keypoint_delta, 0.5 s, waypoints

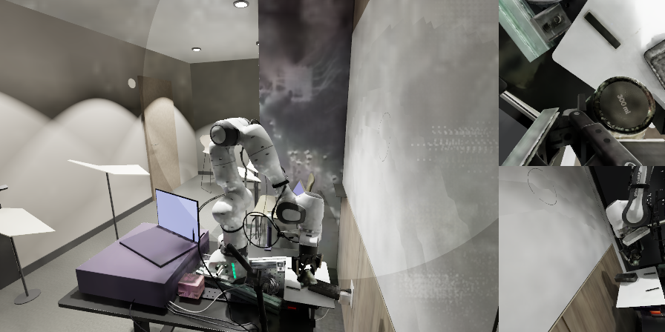R 226 656 862, -6 99 -9, 89 10 44, 62. Camera 798, 0 22 98, 100 0 0

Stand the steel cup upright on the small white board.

R510536659549452404486443341
